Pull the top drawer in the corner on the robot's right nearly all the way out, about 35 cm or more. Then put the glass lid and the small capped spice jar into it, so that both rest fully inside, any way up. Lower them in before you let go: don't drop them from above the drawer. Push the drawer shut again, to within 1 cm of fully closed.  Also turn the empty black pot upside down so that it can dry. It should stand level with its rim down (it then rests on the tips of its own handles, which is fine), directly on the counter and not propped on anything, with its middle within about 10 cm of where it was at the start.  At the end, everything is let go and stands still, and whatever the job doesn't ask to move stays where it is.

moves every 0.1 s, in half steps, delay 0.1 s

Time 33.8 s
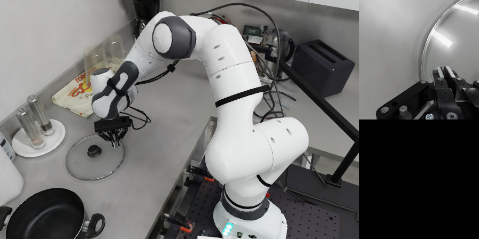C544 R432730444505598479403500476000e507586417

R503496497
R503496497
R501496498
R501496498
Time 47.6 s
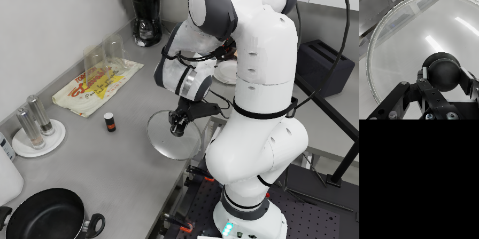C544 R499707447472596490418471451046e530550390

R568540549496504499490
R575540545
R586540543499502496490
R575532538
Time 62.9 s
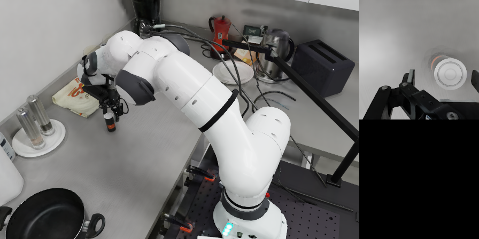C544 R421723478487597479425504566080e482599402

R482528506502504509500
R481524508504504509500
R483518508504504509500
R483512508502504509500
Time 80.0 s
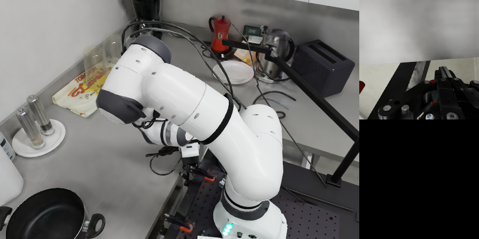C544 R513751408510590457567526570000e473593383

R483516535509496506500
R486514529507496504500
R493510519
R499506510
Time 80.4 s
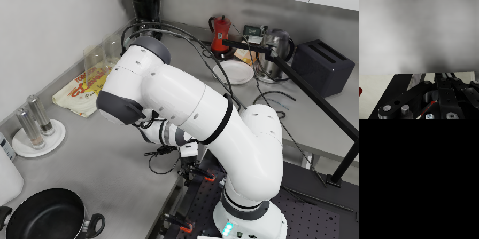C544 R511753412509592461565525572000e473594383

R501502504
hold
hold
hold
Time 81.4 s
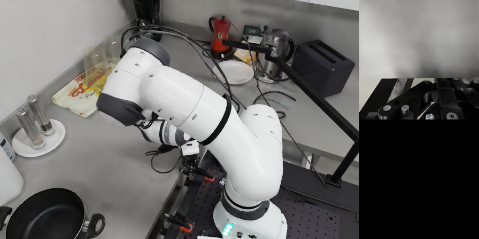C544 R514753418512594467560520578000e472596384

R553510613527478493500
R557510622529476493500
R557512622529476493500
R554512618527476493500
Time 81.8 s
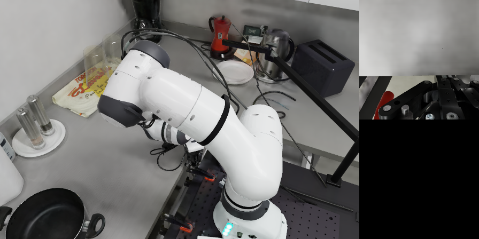C544 R520754432517597481551508586000e472599386

R552512615524472494500
R551510613522468493500
R545508603520468495500
R545506603518462494500
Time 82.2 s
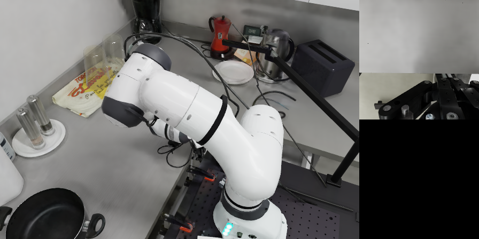C544 R527755446520598494538498592000e473604390

R547504605516456494500
R537504588514464495500
R538502591514462495500
R539502595514456495500
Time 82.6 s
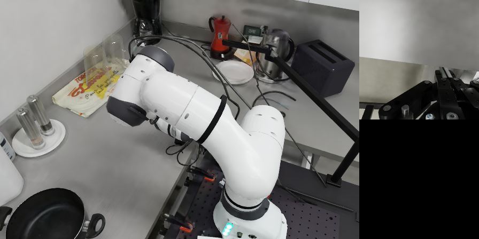C544 R533756457522597504520491598000e475608395

R541502602512448495500
R544500609512444493500e525536548
R545500613514444493500e525542546
R546500617514444493500
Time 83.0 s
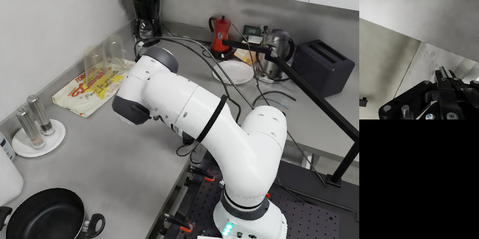C544 R539756468521597514495487599000e477612400

R544498617514442493500
R544498617514442493500
R542498616514442493500
R540498614514442495500
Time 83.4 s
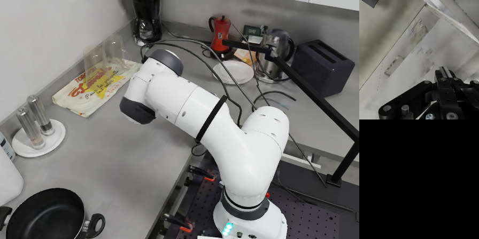C544 R546756481518595525468482593000e480618405

R527498588509456496500
R512498563507472496500
R522494520493478496500
R534490482478478498500e519478522
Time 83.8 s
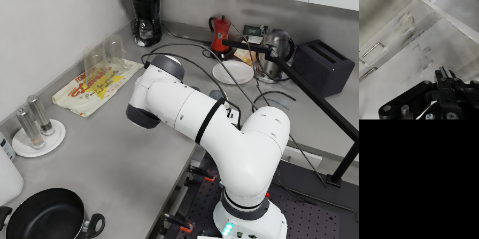C544 R551755490516594531453480586000e482623407

R533490469473480499500e521470522
R545484454467480502500
R546476444464478503500
R535474447468480504500
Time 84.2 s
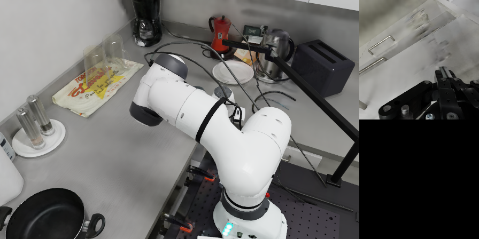C544 R561755485517597519444494583000e485623410

R534472441465480505500
R536474435462478504500
R528476441468482504500
R533484438468478502500
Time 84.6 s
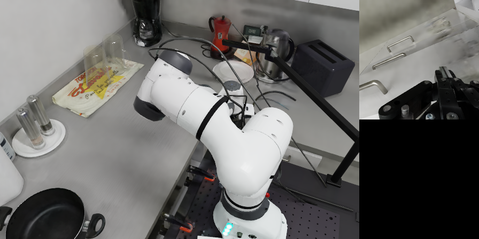C544 R570753476518598503436509576000e488621413

R538492434467474502500
R532496440471476501500e519486515
R540508440473474499500e520498518
R545520439474470497500
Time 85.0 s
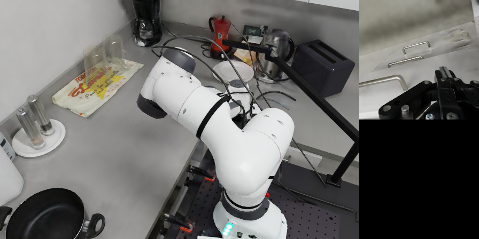C544 R577753469520598493428519567000e490621415

R540526442476470498500
R545534439476468496500
R549540438477466494500
R547538446479468492500e524524519
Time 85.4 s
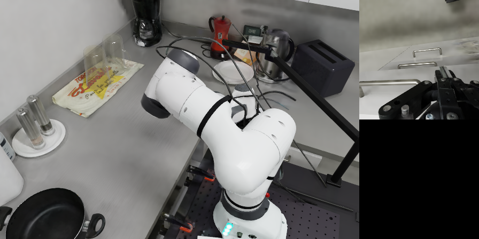C544 R584758460522597486420526554000e493624417

R553540448480466491500e529524522
R556542451479464492500
R549538461481466495500
R546526500502476494500
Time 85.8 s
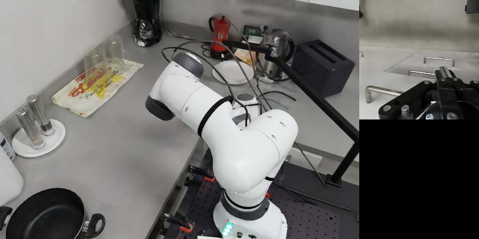C544 R592764451528594481413534537000e496629420

R538516535524482494500e551490534
R531508562540488496500e560478540
R525502571546492498500
R512496557532496502500
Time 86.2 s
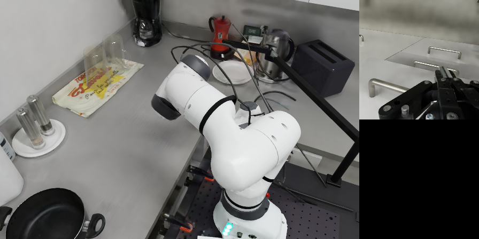C544 R600767456533594499412531536000e502631423

R510492558531494502500
R506492555531494502500
R507492560533494498500e511502507
R506492555523494498500e513500507
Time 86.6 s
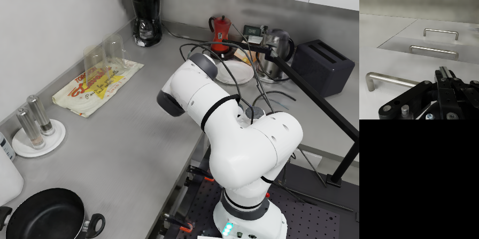C544 R601767459532594512412525540000e505631425

R510492556521494497500
R512490557519494497500
R514490557519492497500
R514490557519492497500e506510502
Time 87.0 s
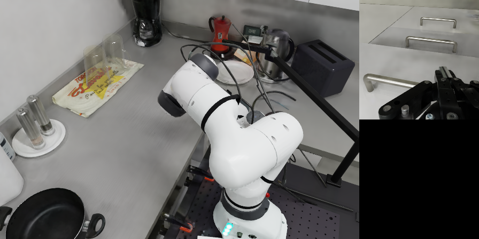C544 R602767463533592521412522542000e506632425

R512490555519492497500e508508502
R513490553517492498500
R512490551515492498500
R509490546513492499500
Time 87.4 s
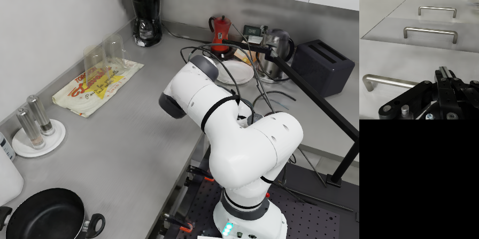C544 R604767466534590527412520543000e506633425

R506490539508494500500
R505490535506494500500e505500503
R504490532504494499500
R503490530504494499500
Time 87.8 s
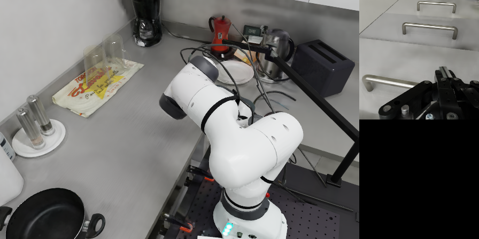C544 R604767467534590528411520542000e506634425

R503490530504496499500
R501490527504496501500
R501492521
R499492518
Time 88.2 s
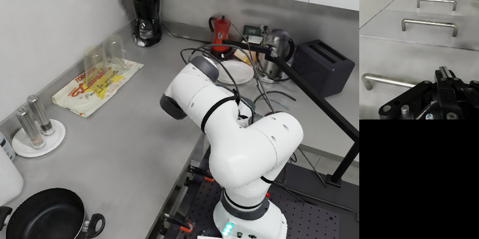C544 R604767468534589529411520541000e507634426

R499492518
R470486511497502510500
R441478503491506518500
R422474496487510526500
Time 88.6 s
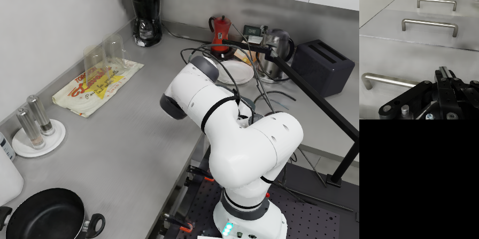C544 R602767469531591528410518540000e508630427

R391450505482506530514
R370428507477498531509
R358408514477488531517
R349396516478482529508
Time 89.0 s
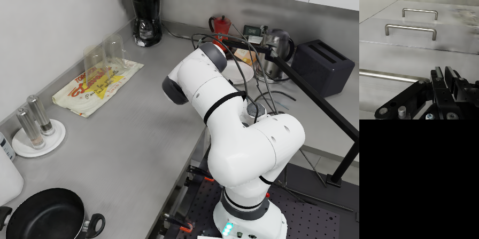C544 R590761475520596521407512536012e511617428

R343394498475478524517
R380426477479486517509
R377430466478484513508
R374432444476480504506
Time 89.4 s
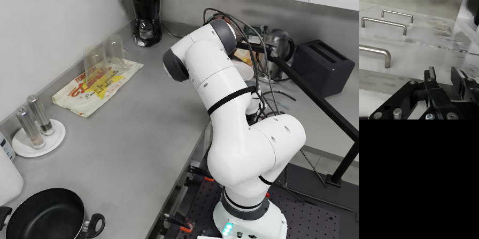C544 R574747481509598515403505524029e511599425

R357428423472476497507
R384446422478482496540
R397454411479486492540
R415460405480486491540
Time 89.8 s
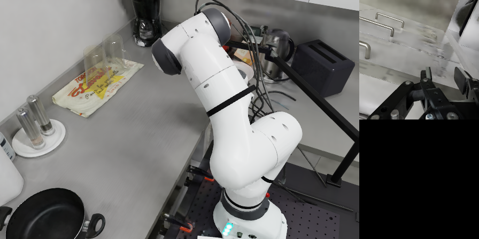C544 R557737477510599508401509511052e503588416

R423458401479486486540
R438466413482490489531
R432464414482490489522e455450426
R428462411482488489513
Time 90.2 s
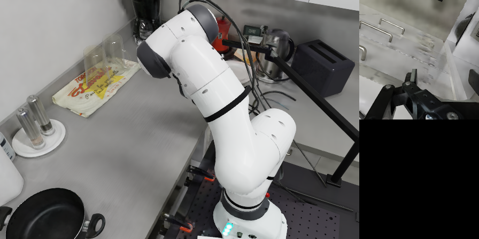C544 R550732471515599504401515503083e496584408

R423458407480488489500
R433464416484490492500
R432464414484490490500
R433462410482488489500
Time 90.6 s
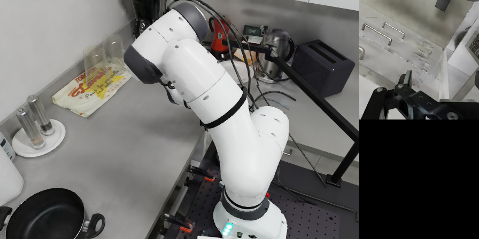C544 R540727466521598500402521494087e489580397

R429458407481488487500
R441466416484492490500
R441466416485490488500
R442464412483488487500
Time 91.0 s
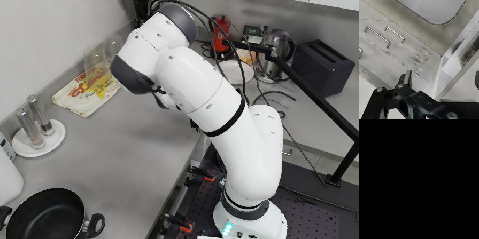C544 R531721459526597497404525485087e484577385

R437460409483486485500
R449468420487490488500
R446472415487490493500
R447474410485488494500
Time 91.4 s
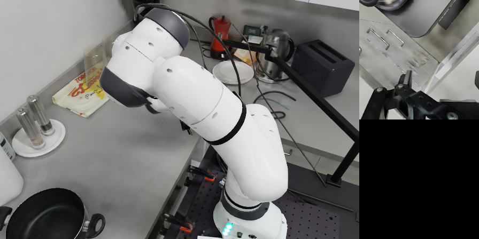C544 R521716452531595494407529476087e481574373

R443472402485484496500
R454476416486488496500e531448446
R452480409487486501500e542442451
R452486400486486505500
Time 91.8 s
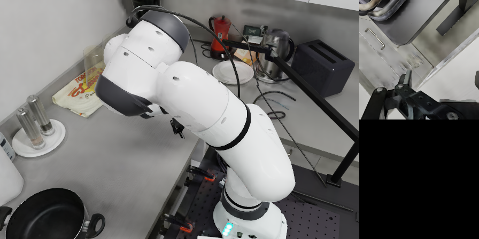C544 R513712445533594493411529466087e482570365

R445486393485482509500
R456488406488486507500
R454490401487484509500
R454492399489480512500
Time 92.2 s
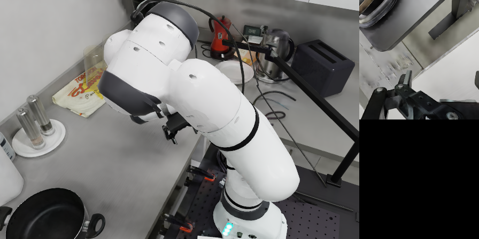C544 R505711436530595492413523457087e487564359

R449492394488476515500
R462494409491480512500
R460494407490480514500
R456494406490478514500e575444497
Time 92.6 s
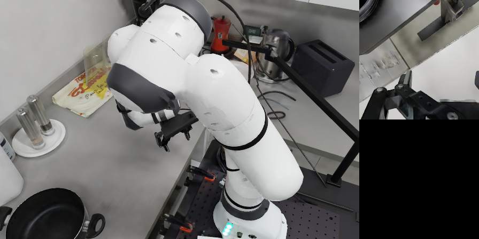C544 R497710426524597490416516448087e493559356

R450492400490474514500
R461494411491478512500
R458496408493476513500
R456496406495476513500
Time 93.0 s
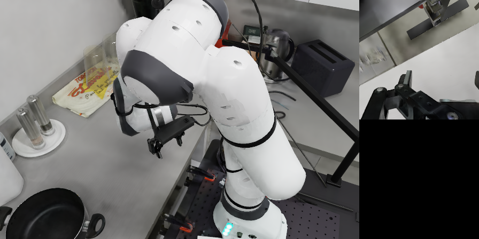C544 R489709417519598489421508439087e499554355

R450496398495472513500
R462498409496476509500
R460498409496476507500
R458498408498476508500
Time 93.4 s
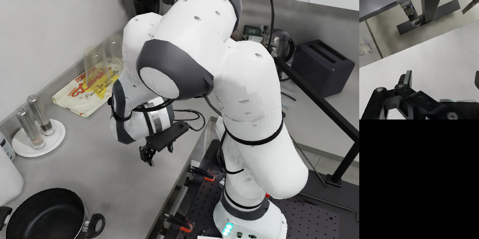C544 R481708408514598489429502430087e505550353

R451498402500472508500
R465500414500478506500
R465500412501478504500
R463500412503478505500
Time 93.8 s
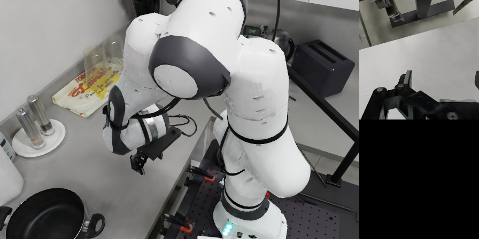C544 R472707397510599491439499421087e508548351

R455498405505476505500
R468500417503480503500
R468500415503480503500
R465498414505478503500
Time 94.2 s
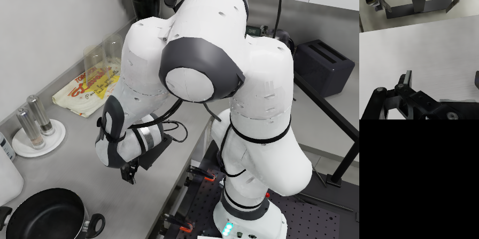C544 R465706389508599494447499415087e510548348

R456496406505476505500
R467498419503480505500
R466498417503480505500
R464498416505478505500
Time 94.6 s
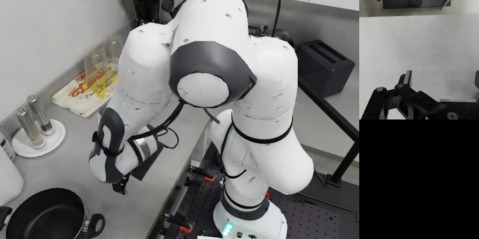C544 R458705380505600496457499410087e511548345

R456496408505476505500
R467498419503480503500
R468500417503480503500
R466500417505478505500
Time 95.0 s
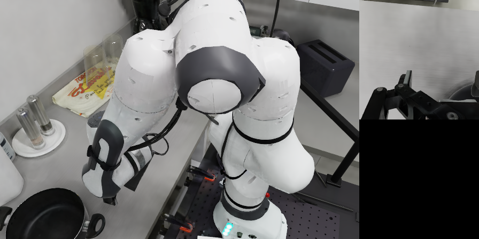C544 R450704370501600497468498405087e511548342

R463502414505476505500
R473504423505478503500
R479506430506480502500
R485508440506482502500
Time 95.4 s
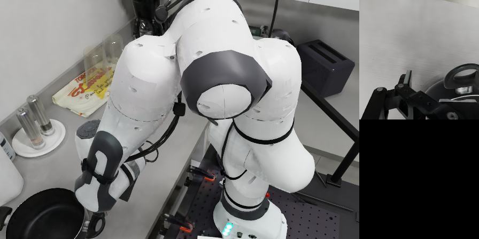C544 R442702359497600498478497402087e512548340

R489510447506482502500
R492512452506484500500
R497512458506486500500
R499514463506488500500
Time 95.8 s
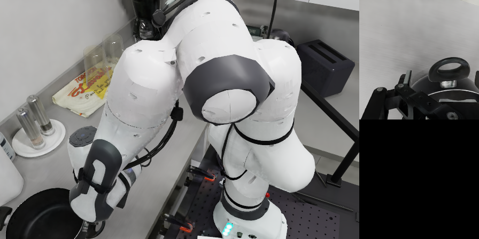C544 R438702355495600498483497401087e511549338

R503514466506488500500
R507514467507488498500
R507514467505488497500
R507514467505488497500e495506488
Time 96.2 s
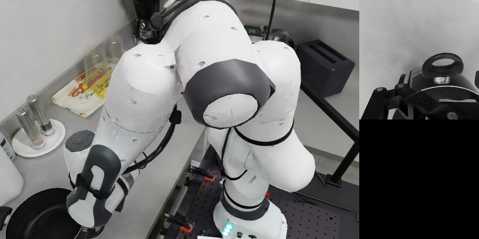C544 R436701352493600499487498401087e511549337

R510514470505490497500
R512514476505492497500
R515516481505496497500
R517516484505498497500
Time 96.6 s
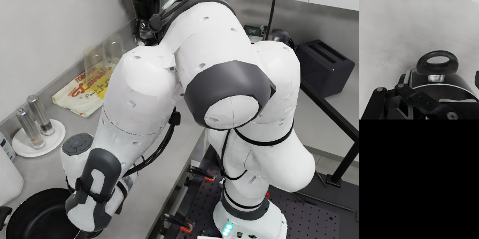C544 R435701351493600499490498401087e511549337

R517516484503498497500
R519516484503498495500
R518514486
R515510491
